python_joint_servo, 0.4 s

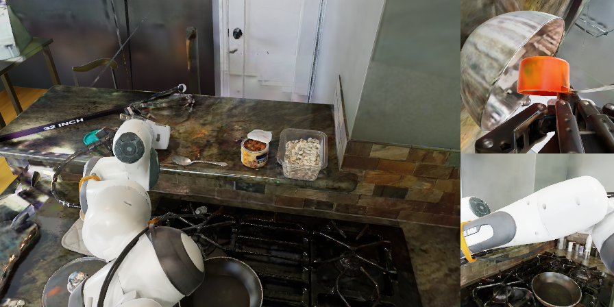R joints 48 58 -30 -62 29 183 58, 853 445 271, 89 29 -36, 14 57 81, 5. Camera -46 -3 882, 78 14 -61, 18 -98 0
arm.servo_j([0.832, 1.008, -0.525, -1.083, 0.499, 3.197, 1.017])
arm.gripper.move(0.005)

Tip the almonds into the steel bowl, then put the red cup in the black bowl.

arm.servo_j([0.733, 0.952, -0.312, -1.087, 0.692, 3.229, 1.178])
arm.gripper.move(0.000)
